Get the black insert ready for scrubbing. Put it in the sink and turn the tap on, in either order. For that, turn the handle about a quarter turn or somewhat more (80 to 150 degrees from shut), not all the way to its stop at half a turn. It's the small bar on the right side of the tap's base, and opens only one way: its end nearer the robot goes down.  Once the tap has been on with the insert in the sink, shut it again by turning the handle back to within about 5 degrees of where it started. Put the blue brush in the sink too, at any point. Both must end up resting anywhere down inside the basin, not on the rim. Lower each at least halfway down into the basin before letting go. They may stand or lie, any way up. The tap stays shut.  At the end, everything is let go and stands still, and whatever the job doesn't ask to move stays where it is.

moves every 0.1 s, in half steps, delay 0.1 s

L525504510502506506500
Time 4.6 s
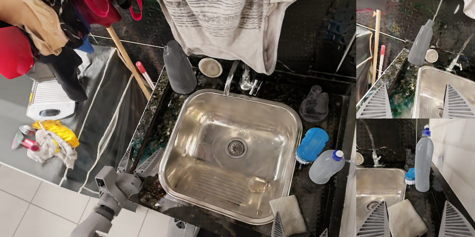C562 R540730271534538586593498464118e464661136 L424722332535534587591466477119e381683173

L551506518506512511500
L568508524507518512500e434558560
L571510525507520512500e432564571
L577508525509520514500
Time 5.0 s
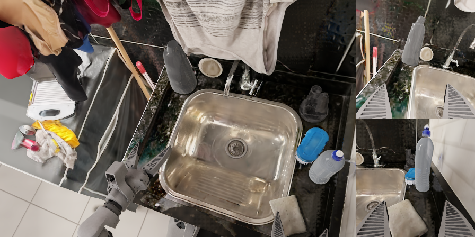C562 R540730271534538586593498464118e464661136 L433723336540534585591473469119e375691180

L575508526509518514500
L573508527507518514500
L567506527507518514500
L569504526506518511500
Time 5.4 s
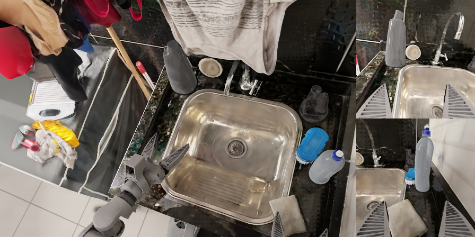C562 R540730271534538586593498464118e464661136 L448725340547533582588483456119e369703194

L570506524505516509500
L569506522505514509500
L569506520503514508500
L570504517500514506500
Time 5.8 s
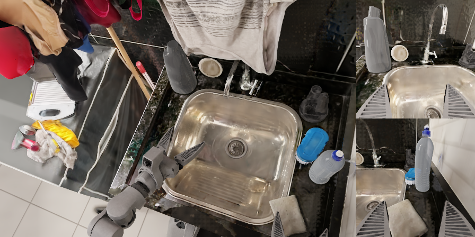C562 R540730271534538586593498464118e464661136 L463727344554534577583489446119e369712209

L570502517502512506500
L543500514501508504500
L542502510498506501490
L560504506496508499490
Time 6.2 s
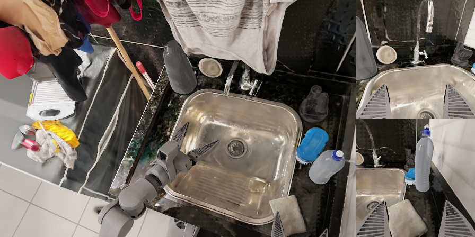C562 R540730271534538586593498464118e464661136 L475728346559536572579491440116e373719221

L575504507495510498500
L550500510497506499500
L551500505497506497495
L566502500494508494495
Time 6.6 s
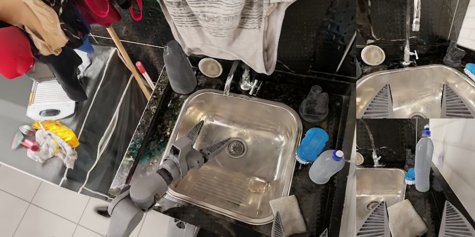C562 R540730271534538586593498464118e464661136 L487729346563537568576489436108e380722230

L577504500491508493500
L554500502494506496500
L554500502492506496494
L568502499490506497494
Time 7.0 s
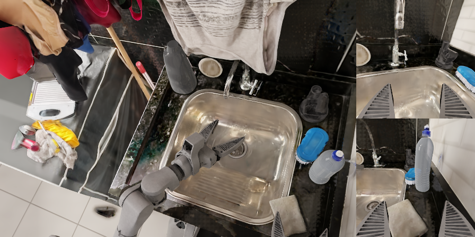C562 R540730271534538586593498464118e464661136 L499729346568538563572484433102e387725237

L578500497492508496500
L553498500494506496500
L553500500493504498500
L568504495489504500500
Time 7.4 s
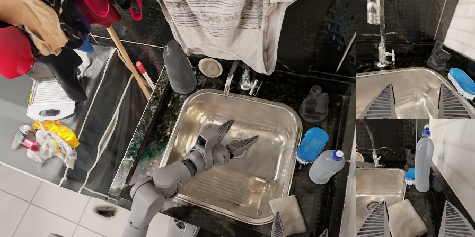C562 R540730271534538586593498464118e464661136 L511730346571540558569479431098e396725243

L579502495487506500500
L555498499492504501500
L554496497492504503500
L566502493489504504500e558486543
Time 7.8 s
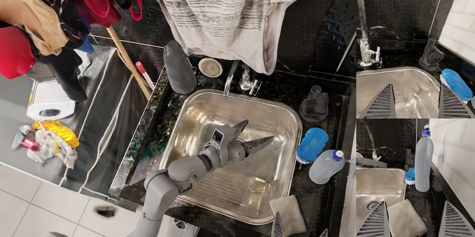C562 R540730271534538586593498464118e464661136 L523731345572544553567474430098e408725249

L578500493487504505500
L552496496492502503500
L555494493491502503500
L565504491488502509500
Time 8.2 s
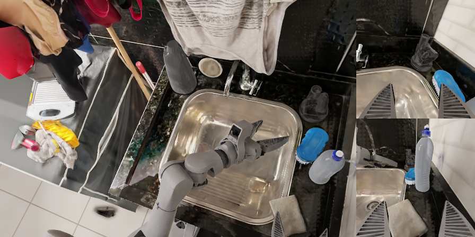C562 R540730271534538586593498464118e464661136 L535732344572550548567471431098e419721256

L555498493491502505500e549474535
L542494493493502505500e531478533
L535500498494502506500
L537498497493502505500
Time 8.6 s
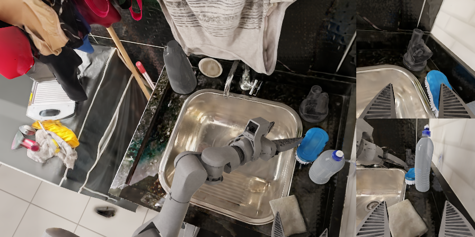C562 R540730271534538586593498464118e464661136 L544733343570556545567470432098e427717261

L534496494492502503500
L532498495492502503500e520480531
L528502501493500505500
L531500497495500504500
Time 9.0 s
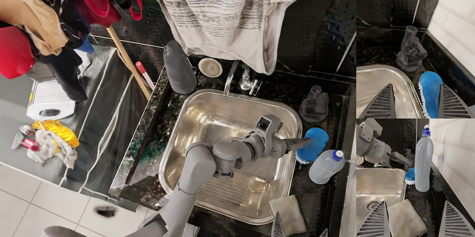C562 R540730271534538586593498464118e464661136 L551734342568560541568468434098e433713266

L534496494495502504500
L533496499495502504500
L530496502495500504500
L523496504
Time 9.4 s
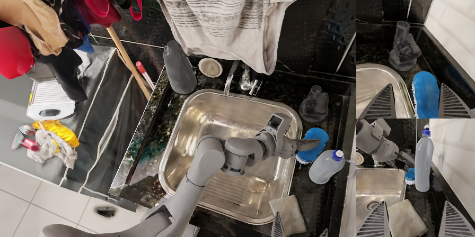C562 R540730271534538586593498464118e464661136 L557735340567565537568468434098e436709272

L518496504496500501500
L519496500e504482528
L516494503498500501500
L511498507499498503500
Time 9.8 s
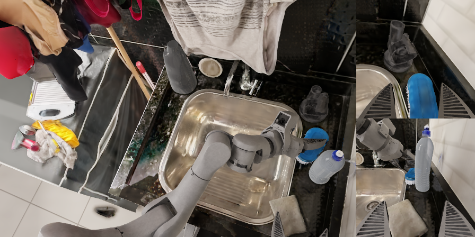C562 R540730271534538586593498464118e464661136 L561734340566566535568467435098e438705277

L513498502
L515496499498500501500e498484529
L510496498e493486532
L498500511
